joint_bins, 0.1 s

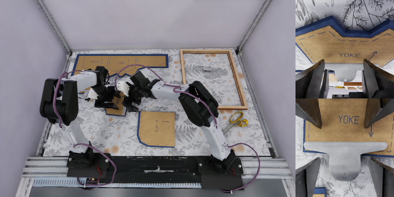R joints 48 129 92 -14 -27 -31, 309 140 23, 0 71 -70, 100 -2 -2, 87. L joints -6 106 64 -48 10 -93, 310 212 23, -3 -17 -98, 100 -4 -2, 69. Camera -126 1 855, 49 4 -87, 4 -100 -2

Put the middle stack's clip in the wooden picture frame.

128 128 128 128 128 128 255 128 128 128 128 128 128 203
